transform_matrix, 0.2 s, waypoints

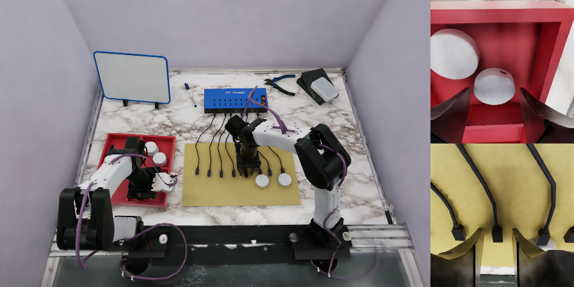R 248 -76 18, 6 1 -100, 5 -100 0, 34. L 170 296 31, -5 -22 -97, -100 8 3, 58. Camera -162 41 962, 49 0 -87, -1 -100 0
right matrix: 0.997 0.051 0.056 0.248 0.051 -0.999 0.006 -0.076 0.057 -0.003 -0.998 0.018; gripper: 0.034
left matrix: -0.069 -0.997 -0.046 0.170 -0.971 0.078 -0.224 0.296 0.227 0.029 -0.973 0.031; gripper: 0.058

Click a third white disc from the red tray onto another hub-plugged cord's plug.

right matrix: 0.998 0.045 0.048 0.246 0.045 -0.999 -0.002 -0.078 0.047 0.004 -0.999 0.019
left matrix: -0.069 -0.997 -0.046 0.170 -0.971 0.078 -0.224 0.296 0.227 0.029 -0.973 0.032; gripper: 0.057
